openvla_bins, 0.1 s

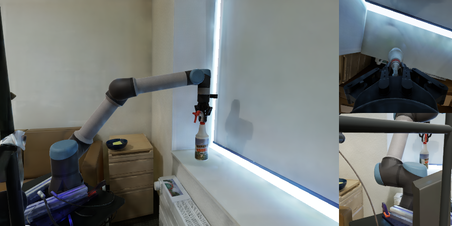R 208 38 1057, -1 99 14, 57 12 -81, 30. Camera 530, 1 -99 -14

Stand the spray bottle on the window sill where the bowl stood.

150 142 100 128 140 129 0
